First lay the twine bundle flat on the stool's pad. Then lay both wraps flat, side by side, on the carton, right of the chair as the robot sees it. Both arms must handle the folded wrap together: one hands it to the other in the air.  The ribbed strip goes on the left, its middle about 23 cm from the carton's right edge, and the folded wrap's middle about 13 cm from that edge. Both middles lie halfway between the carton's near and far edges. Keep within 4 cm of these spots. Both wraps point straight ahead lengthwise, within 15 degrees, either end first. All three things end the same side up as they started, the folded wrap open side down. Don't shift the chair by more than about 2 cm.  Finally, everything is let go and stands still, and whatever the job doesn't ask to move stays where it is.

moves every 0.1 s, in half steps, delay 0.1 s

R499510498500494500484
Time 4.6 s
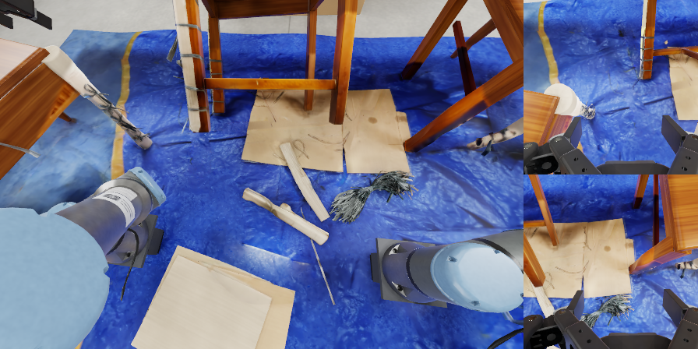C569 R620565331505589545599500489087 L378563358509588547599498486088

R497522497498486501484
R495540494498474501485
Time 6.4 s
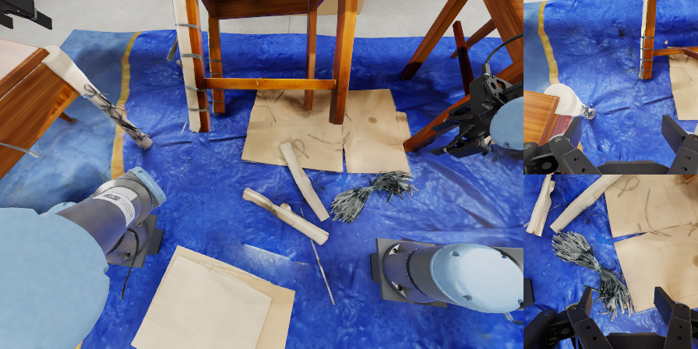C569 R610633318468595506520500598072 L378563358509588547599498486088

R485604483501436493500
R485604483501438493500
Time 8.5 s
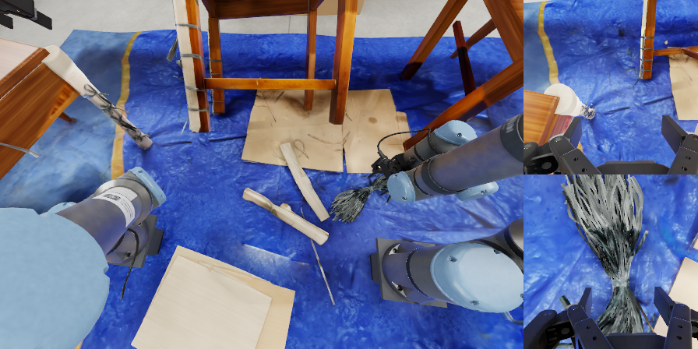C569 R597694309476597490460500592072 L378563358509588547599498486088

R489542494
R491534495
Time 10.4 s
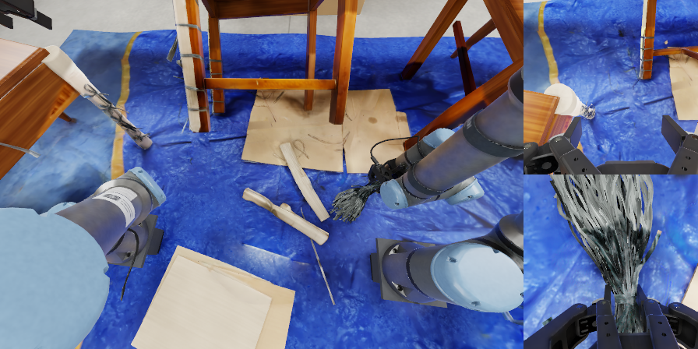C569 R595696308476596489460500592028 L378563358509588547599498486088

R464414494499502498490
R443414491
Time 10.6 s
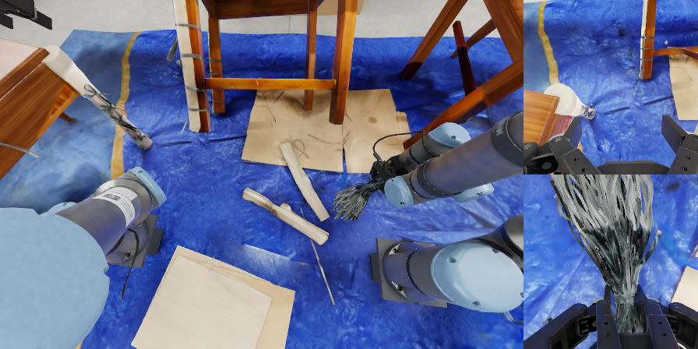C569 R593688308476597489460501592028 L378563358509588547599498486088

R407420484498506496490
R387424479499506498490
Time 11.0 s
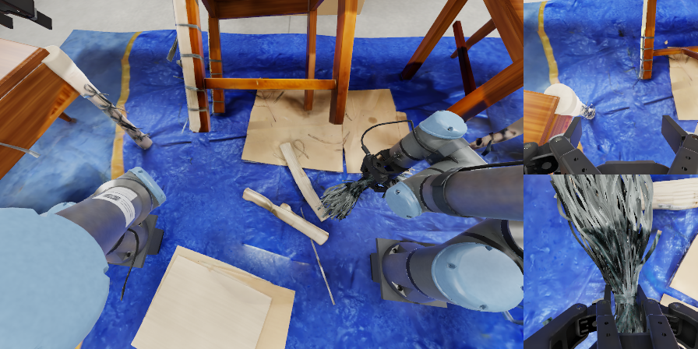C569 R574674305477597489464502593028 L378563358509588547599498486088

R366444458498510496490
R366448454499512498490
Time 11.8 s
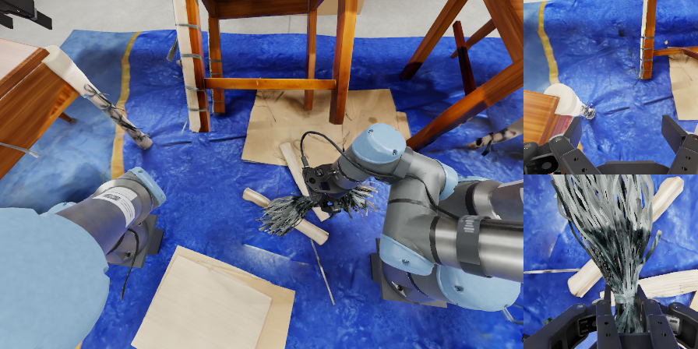C569 R527658284479597492480503598028 L378563358509588547599498486088

R382470407503518501490
R385474403501520502490
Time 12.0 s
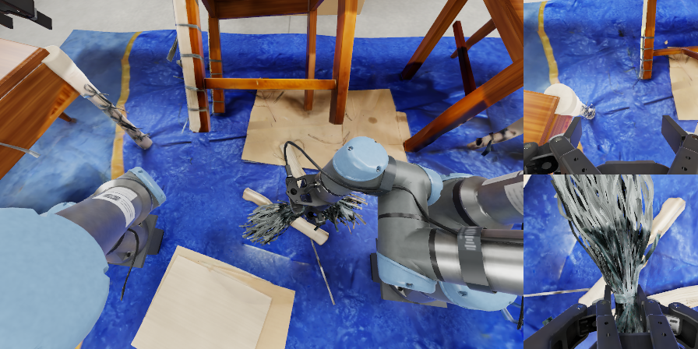C569 R516655276478598495486502599028 L378563358509588547599498486088

R390476396501520502490
R392478396501522502490
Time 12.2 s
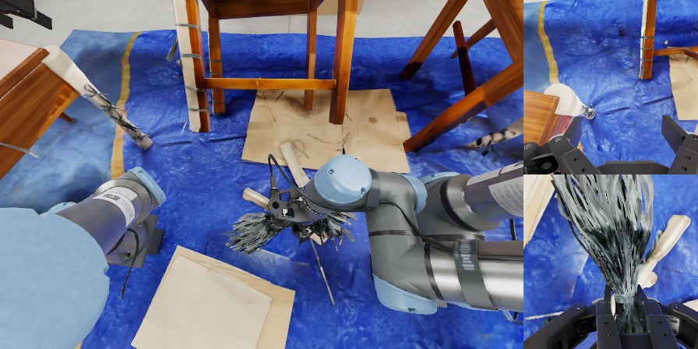C569 R506653266478597496492502600028 L378563358509588547599498486088

R397482391501522502490
R398484389501522502490
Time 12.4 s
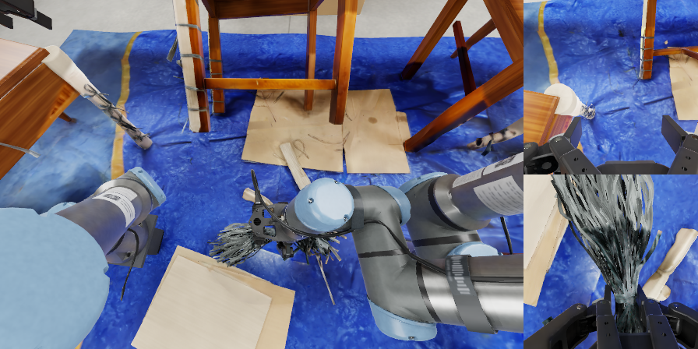C569 R497651257477597498499502600028 L378563358509588547599498486088

R401488385501522502490
R403488384503522501490
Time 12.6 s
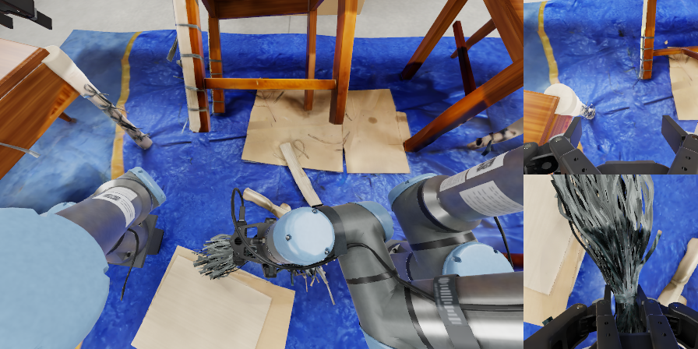C569 R488649246476597500506502600028 L378563358509588547599498486088

R407494384503522501490
R410496387501522502490
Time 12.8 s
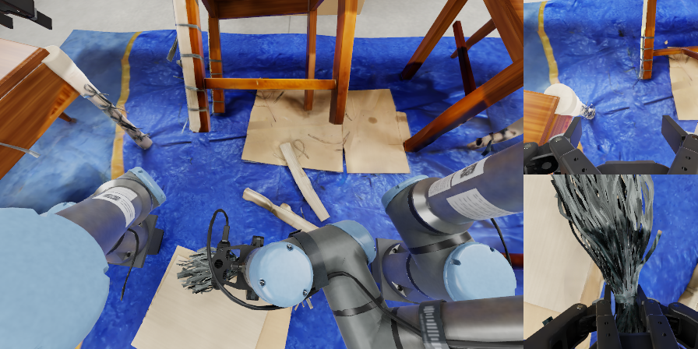C569 R479649236476597502513501599028 L378563358509588547599498486088

R419506396501520502490
R427510404501518502490
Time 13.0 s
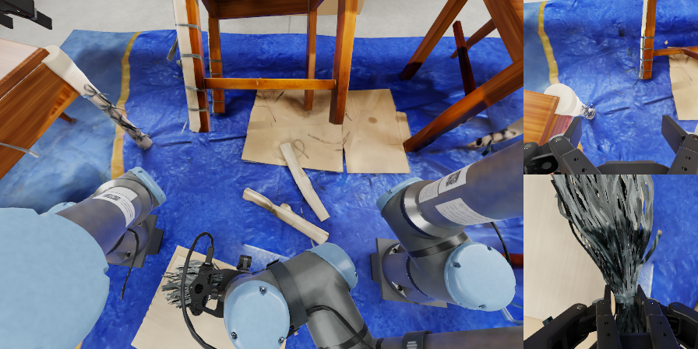C569 R471649226475597504519501598028 L378563358509588547599498486088

R442528421503516501490
R451538432501514502490
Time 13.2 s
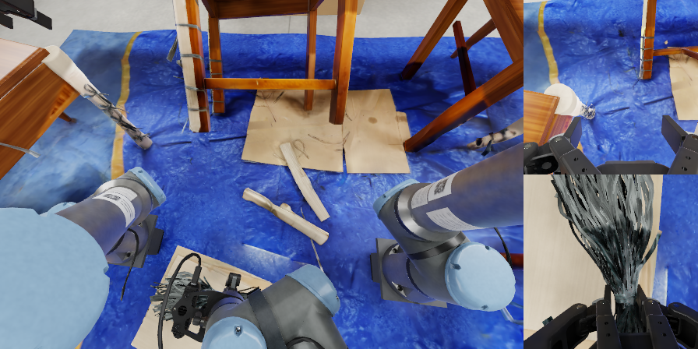C569 R466650218475597506524500597028 L378563358509588547599498486088

R470558459500508500490
R479566474
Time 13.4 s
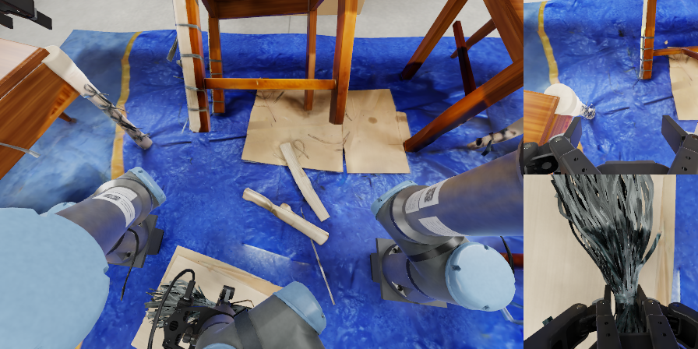C569 R462655213475597507528500596028 L378563358509588547599498486088

R492566493
R498558496
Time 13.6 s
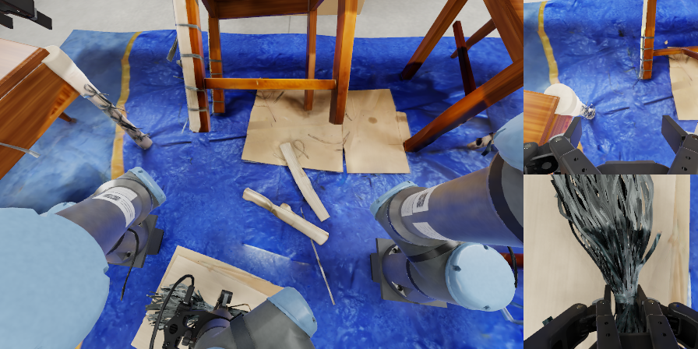C569 R461661212475597507528501596028 L378563358509588547599498486088

R502542499
R502532499
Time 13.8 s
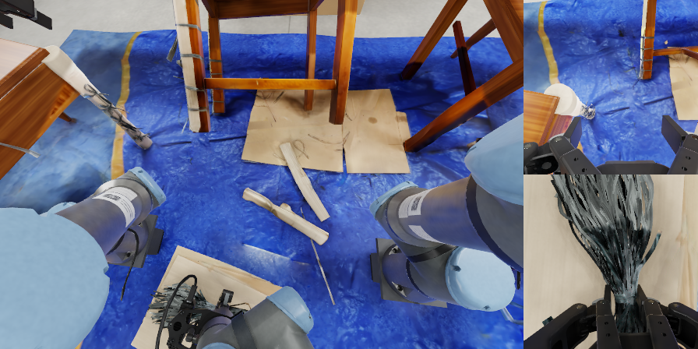C569 R461666212475597507528501596028 L378563358509588547599498486088

R501516502
R501508502
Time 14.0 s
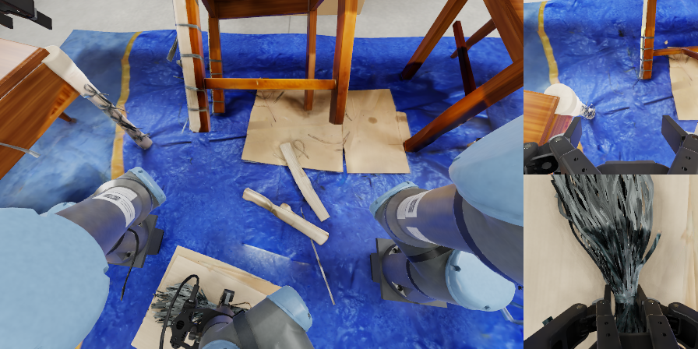C569 R461667212475597507528501596028 L378563358509588547599498486088

hold
hold
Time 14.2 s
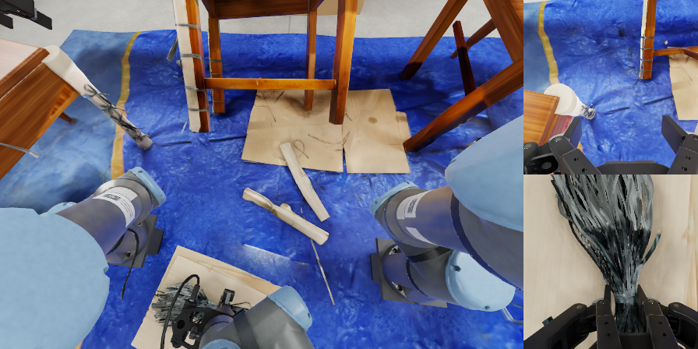C569 R461667212475597507528501596028 L378563358509588547599498486088

R501502502500502500532
R501500502500502500532
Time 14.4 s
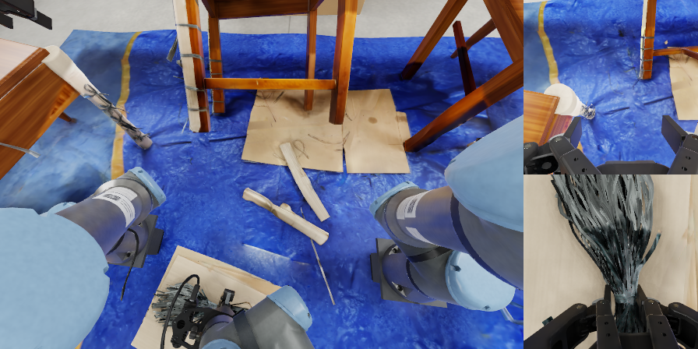C569 R461668212475597507528501596032 L378563358509588547599498486088

R500498500500502500532
R500498500500500500524
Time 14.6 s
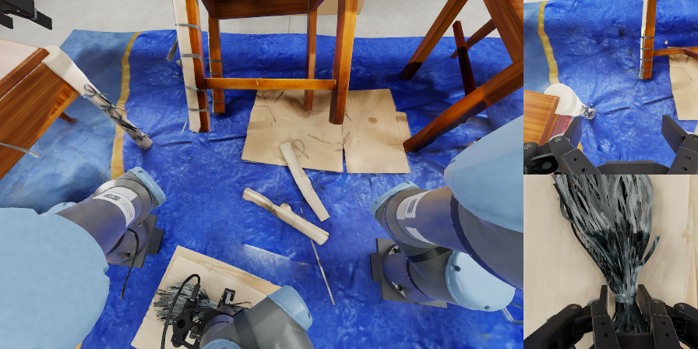C569 R461668212475597507528500596048 L378563358509588547599498486088

R504478498501500502511
R507458497
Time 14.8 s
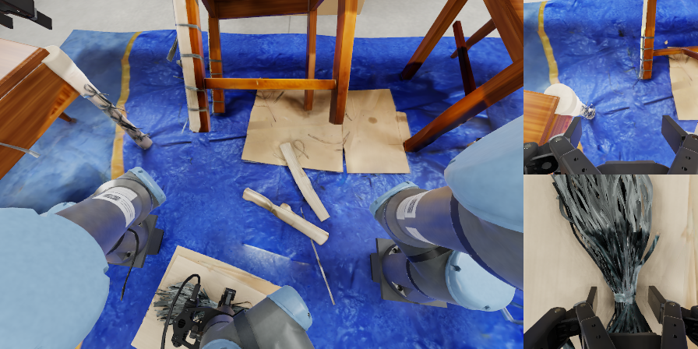C569 R461667212475597507528500596060 L378563358509588547599498486088

R518432496
R522420499
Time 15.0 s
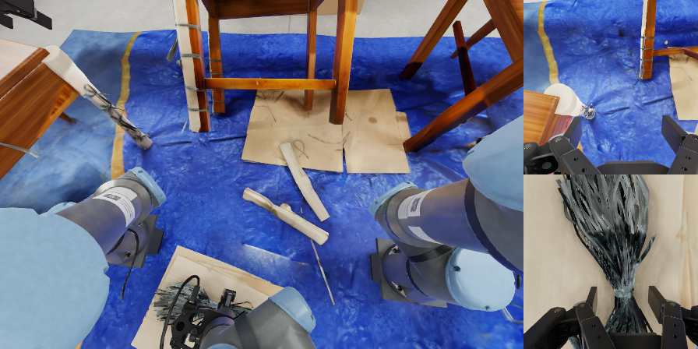C569 R463662212475597507528500596060 L378563358509588547599498486088

R530420508499504498500
R537430518499508498500
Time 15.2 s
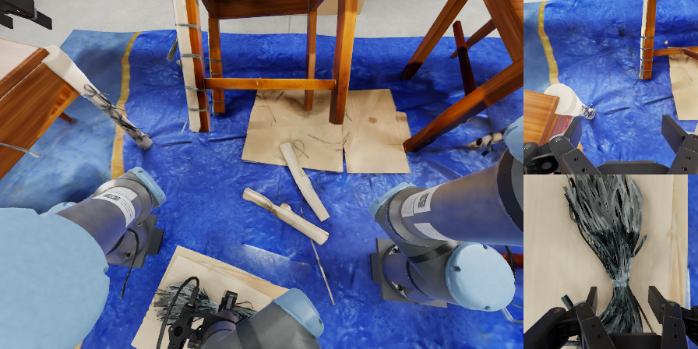C569 R465654213475597507529500596060 L378563358509588547599498486088

R550458541499514498500
R561480560499516498500
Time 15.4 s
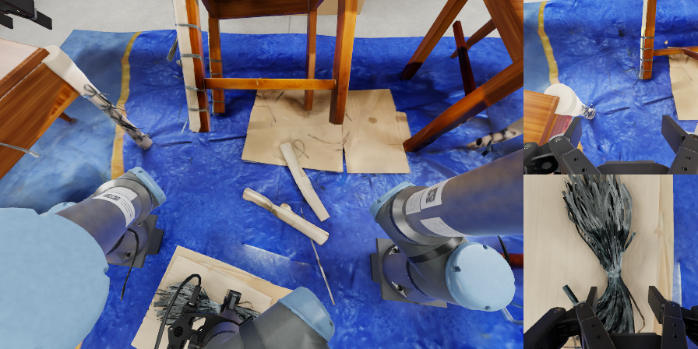C569 R469649215476597508532500595060 L378563358509588547599498486088

R574508585498522496528
R582518597497526495528
